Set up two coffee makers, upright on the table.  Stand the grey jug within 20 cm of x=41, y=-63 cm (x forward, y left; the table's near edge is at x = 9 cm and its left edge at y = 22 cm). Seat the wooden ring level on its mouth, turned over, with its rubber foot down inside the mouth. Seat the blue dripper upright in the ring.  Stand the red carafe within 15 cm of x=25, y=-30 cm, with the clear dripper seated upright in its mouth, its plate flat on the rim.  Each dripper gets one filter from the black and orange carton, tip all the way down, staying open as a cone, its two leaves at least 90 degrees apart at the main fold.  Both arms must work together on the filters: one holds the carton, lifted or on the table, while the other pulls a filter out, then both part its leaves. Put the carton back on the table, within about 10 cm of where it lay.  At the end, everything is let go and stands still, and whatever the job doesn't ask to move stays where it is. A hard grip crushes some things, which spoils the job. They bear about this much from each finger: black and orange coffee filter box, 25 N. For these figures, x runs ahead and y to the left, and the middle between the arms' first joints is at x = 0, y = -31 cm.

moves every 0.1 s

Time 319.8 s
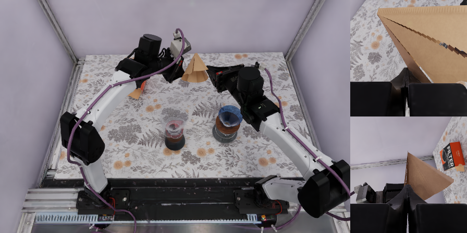C560 R528651393465518592505598483000 L509667398579546541546500411000

R499502501 L503496497
R499503501 L503499498
R499503501 L503500498
R499504501 L503500498
R499504501 L502500498
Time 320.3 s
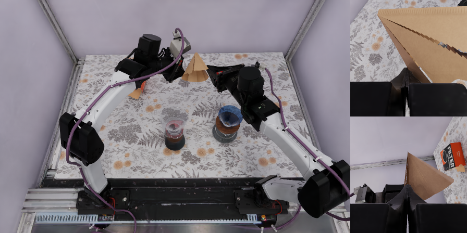C560 R528650393466517592505598483000 L509666398579545541546501411000

R500503501 L502500498
R500503501 L502500498
R499503501 L502500498
R499503501 L502500498
R499503501 L502500498
R500503501 L502500498
R500503501 L502500498
R500503501 L502500498
R500503501 L502500498
R500503501 L490491493
R499503501 L479482487
R502505496501498487500 L460484487500497500506
R505506491503495474500 L443487488501494499506
R509506484505492459500 L429510503503486500508
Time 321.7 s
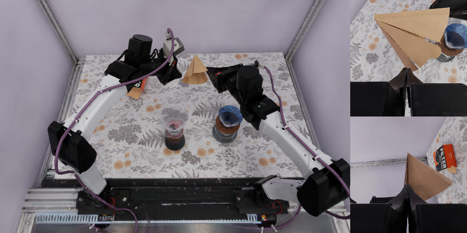C560 R528653393466521592512598482000 L505660391582542539543500410002

R512501479508490450500 L419535525504477501507
R514501475509487445500 L416554542504472502507
R516505472508486442500 L419558548505470502500
R517508470508485440500 L419551549508469502507
R519508469508484440500 L417542548511468501505
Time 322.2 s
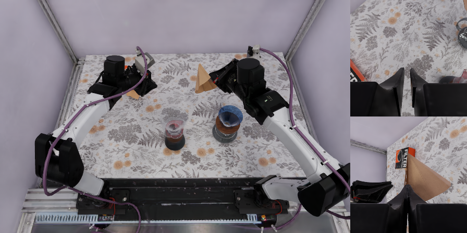C560 R531655386468535588571570497000 L478680396572540557562499422012

R521509470507482440500 L414537547512467501507
R524508471507480440500 L412536547512466500505
R524507472506479441500 L411537546512466500507
R524509473505477441500 L410540545511466501505
R523511474504476441500 L409546545509466501507
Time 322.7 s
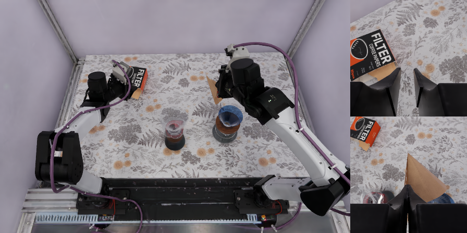C560 R535657377473548583596512524000 L454695407554531579582504443022

R524513475503474442500 L407551542507466501505
R524514476503472443500 L408551538507466500506
R524512476502471444500 L410549535507467500500
R524509476502469446500 L426546527507472501500
R523507476501467447500 L440545520506477502500
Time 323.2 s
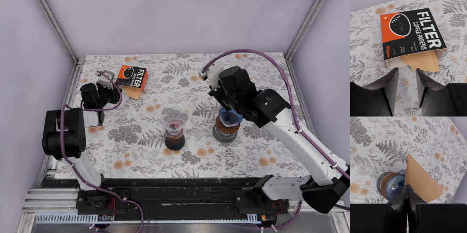C560 R541664369480563575570456556000 L432714417533526591594504465029

R523507476501466449500 L455542511504482502500
R523507476500464450500 L462541508503484502500
R523508475500462452500 L466530505502485502500
R524509474499460453500 L468520504501486502500
R525511473498459454500 L468512502500486502500
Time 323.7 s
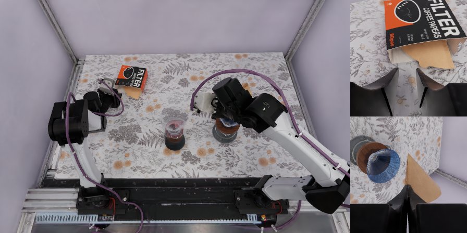C560 R546667362485573566508434575000 L430723419531521593594505468029

R524513472497458454500 L467510502499486502500
R523514474496459456500 L468513501497486502500
R521515475496461459500 L467516500496486502500
R518511481497473470500 L471516500496488502500
R515507486498483480500 L477514499496490502500
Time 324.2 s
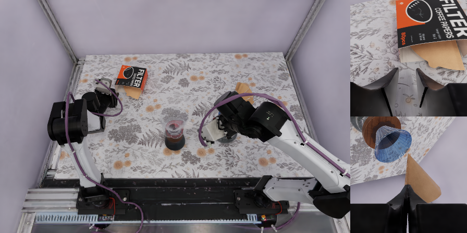C560 R550670355491581558450446568000 L425724419524521595596506474029

R512504491499491489500 L486510499497493501500
R511504493500496493500 L494504500499496501500
R510503494500498495500 L498502500
R510504493500499496500 L501502500
R509503494500499497500 L502501500
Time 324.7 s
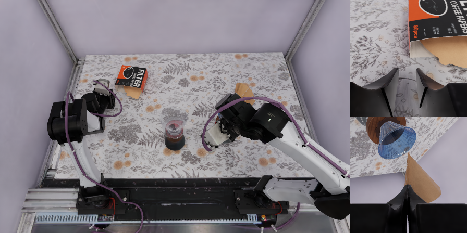C560 R552670354493582557443450565000 L421726419518523596598506480029

R506502496
R502501498
hold
hold
hold
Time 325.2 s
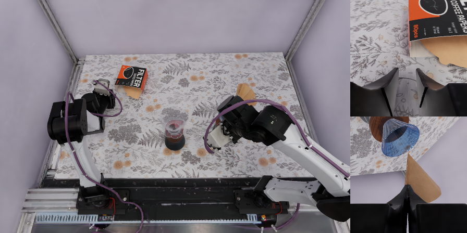C560 R553670353493582557442450564000 L421726419518523596598506480029

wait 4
R499512500501500500500
R499523500
R499531500
R498527502504501503500
R495520504506501506500
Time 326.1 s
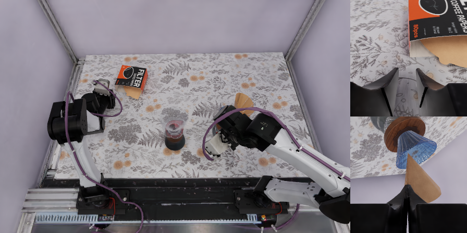C560 R555683352498584554438456565000 L421726419518523596598506480029

R494516505506501506500
R494510506506501507500
R494506506505502507500
R494504506505501506500
R495504505504501506500
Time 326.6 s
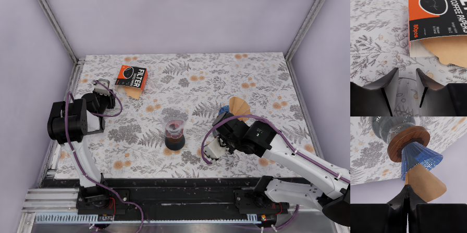C560 R554690352497583556438454564000 L421726419518523596598506480029

R496502504504501505500
R496501503503501505500
R497501503503501505500
R497503503503501504500
R497505502502501504500
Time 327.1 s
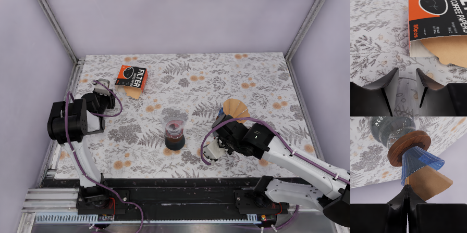C560 R554693353496582557439453564000 L421726419518523596598506480029

R498502502502501504500
R497500501501501504500
R497499500501501504500
R497499500501501504500
R497499500501501504500
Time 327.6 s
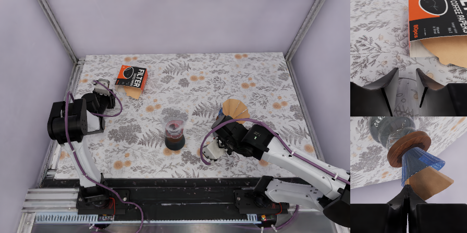C560 R554693353496581558439452563000 L421726419518523596598506480029

R497499500500501504500
R498499500500500503500
R498499500
R498499500
R498499500
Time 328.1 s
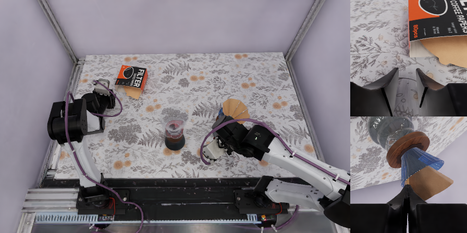C560 R554693353495581558441450563000 L421726419518523596598506480029

hold
hold
R501501499500500500514
R502502498500500500510
R502502498500500500509
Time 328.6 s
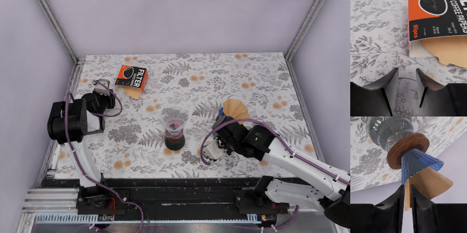C560 R553694353493581558441450563012 L421726419518523596598506480029

R503501498
R501492494
R499485489
R498478484
R500470483
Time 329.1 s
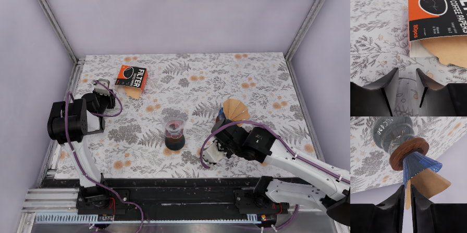C560 R551692349490582557440450562011 L421726419518523596598506480029

R504465489500512504500
R507464494497521509500
R510469505494532516500
R510476512492539520500
R512483516490544524500
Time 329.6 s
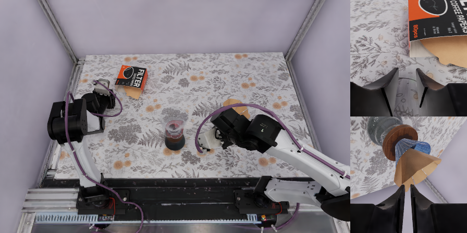C560 R551680350492582556471444578011 L421726419518523596598506480029

R508486516489545526500
R505488516489545528500
R503489515489546528500
R502493515488546528500
R501494514488546528500
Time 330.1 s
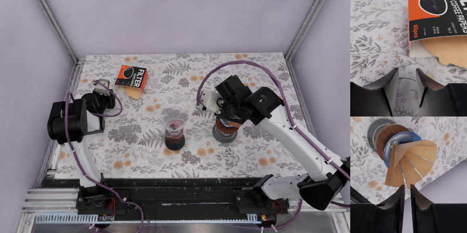C560 R552676359494586550536455582011 L421726419518523596598506480029

R501497514488547527500
R500499514488548527500
R500501514488548526500
R500502515488549525500
R499502514489546523490
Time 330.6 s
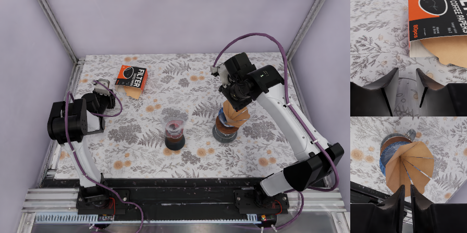C560 R553677366493590543583481553011 L421726419518523596598506480029

R498502513490543521490
R498500507493530515500
R498499502495518509500
R498496499498509504500
R499495499499504502500
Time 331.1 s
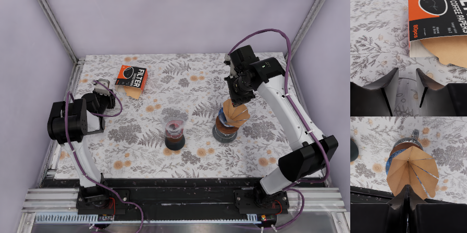C560 R552678369492592538598501519000 L421726419518523596598506480029

R500496499
R501496499
R501497500
R502498500
hold
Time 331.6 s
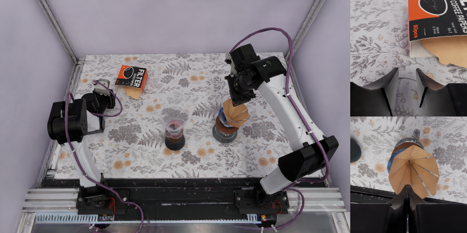C560 R552677369491592538598502518000 L421726419518523596598506480029

R502501500
hold
hold
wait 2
R500512502 L504503512500502500500
R499524504 L508506524
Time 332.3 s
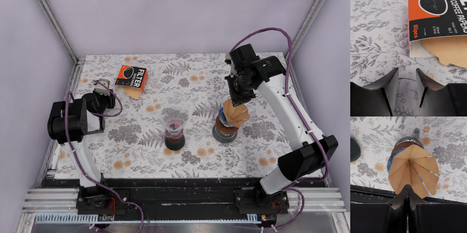C560 R552678369492593537598501518000 L421727421518523596598506480029

R499535504 L510509533
R499538505 L513509533500503500500
R499532506504500501500 L512510527
R498527508507500502500 L509510523
R498523507508500502500 L505508515
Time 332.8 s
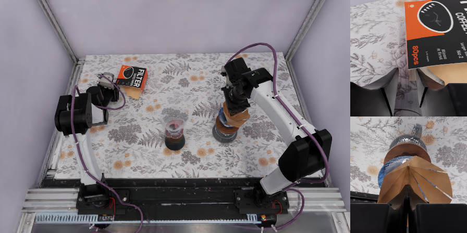C560 R552693369494595532598500518000 L424729432521521595597507477029

R498522507507500502500 L504506508497499500500
R499520507507500502500 L503504502497499500500
R499520507506500502500 L502503501
R499513505506500501500 L502502502
R499511504506500501500 L502502502
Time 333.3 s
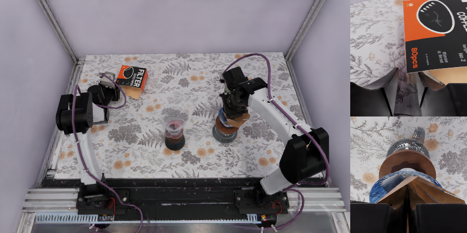C560 R552703369493594533598501518000 L425730433522522595597507476029

R499509504506500501500 L502501502
R500508503505500501500
R501508502504500501500
R501506502504500501500
R501508501504500501500
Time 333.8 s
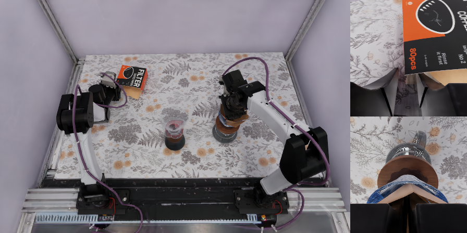C560 R552707370493594535598501518000 L425731433521524595597507477029

R501508500504500501500
R501508500504500501500
R501508500504500501500
R500505500503500500500
R500505500
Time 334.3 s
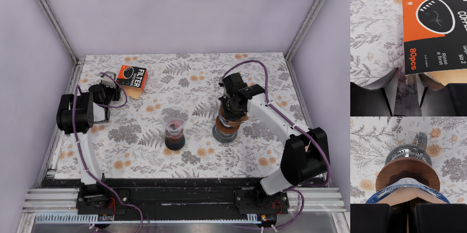C560 R552709370492593536598501518000 L425731433521524595597507477029

R501505499
R501505500
R501505500
R501505500
R502504499
R502504499
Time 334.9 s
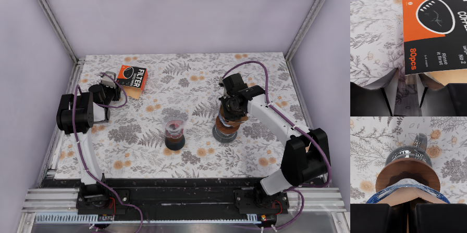C560 R552709370492592538598501518000 L425731433521524595597507477029

R502504498
R502503498
R502503498
R502503498
R502503497
R501503498
R501503498
R501503498
R501503497 L499499500500500500494
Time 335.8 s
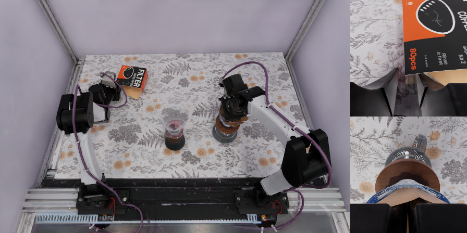C560 R552709371492592539598501518000 L425731433521524595597507477028

R501502498 L499499500500500500494
R501502498 L499499500500500500488
R501502498 L499499500500500500488
R501502498 L499499500500500500489
R501502498 L499499500500500500492
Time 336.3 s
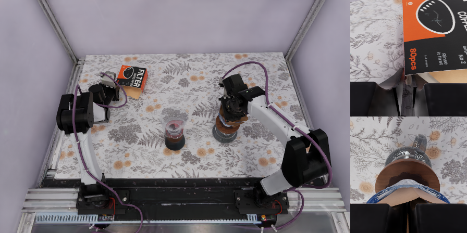C560 R552709371492592539598501518000 L425731433521524595597507477010

R501502498 L499499500500500500494
R501502498
R501502498
R501502498
R501502498
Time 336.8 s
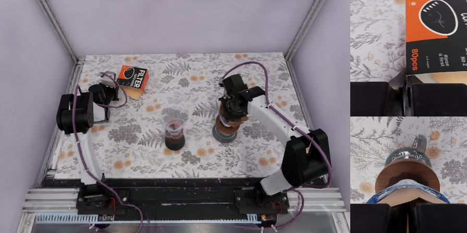C560 R552709371492592539598501518000 L425731433521524595597507477002

R501502498
R501502498 L501500500500500500496
R501502498
R501502498
R501502498 L499500500500500500504
R501502498
R501502498
R501502498
R501502498
R501502498
R501502498
R501502498
R501502498
R501502498
R501502498
R501502498
R501502498
R501502498
R501502498
R501495499 L501485501
R500489501 L502470502
R500481503 L509450500500498500500
R499474505 L516432499501497500500
R499459505 L531423494500493500500
R498444507504500503500 L543427489498491500500
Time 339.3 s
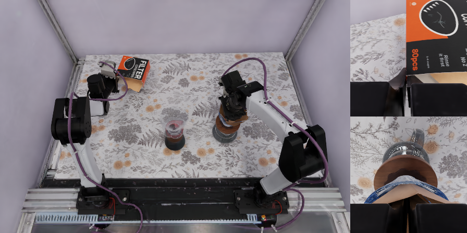C560 R553707370496594533598498517000 L432710433520522595597507478002

R497427507506500504500 L548437483495488499500
R497419504506499504500 L544445480492485499500
R490418504508501507514 L537450479490483499500
R484421504511503510508 L533449478490481499500
R465432516519508518519 L532448477491481499500
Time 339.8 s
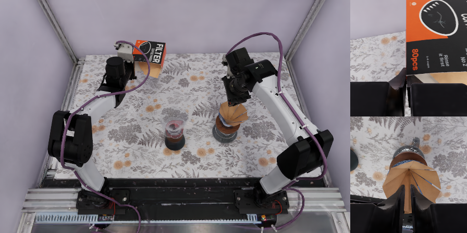C560 R550682374492591541599501515011 L455683428512524596599506486002

R447439528528512526509 L532448475491480500500
R432441540535515533523 L532450475490480500500
R426434551543517538515 L530450474490480501500
R426423557547519542524 L526456475490481501500
R426413560551520544515 L523469478489481503500
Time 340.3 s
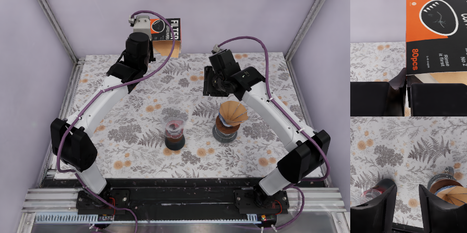C560 R528675385480572567597523504042 L474651420501525597600501499002

R431407558550519544521 L510501486488484505500
R437405554549518543512 L499523491487488506500
R459417540538514534508 L489533495489490507500
R477433528527510525500 L489526498492493505500
R492445515518506518500 L492516501496494503500
